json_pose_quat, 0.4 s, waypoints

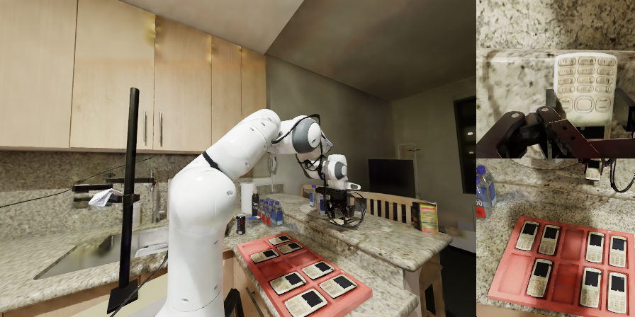R 749 -87 171, 1 1 -100, 27 96 1, 55. Camera -126 -287 467, 65 76 5, 76 -65 -1
{"arm": {"position": [0.749, -0.087, 0.171], "rotation": [0.002, 0.137, 0.990, 0.006], "gripper": 0.055}}

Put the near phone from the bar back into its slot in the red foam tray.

{"arm": {"position": [0.611, 0.035, 0.175], "rotation": [0.002, 0.149, 0.989, -0.003], "gripper": 0.040}}
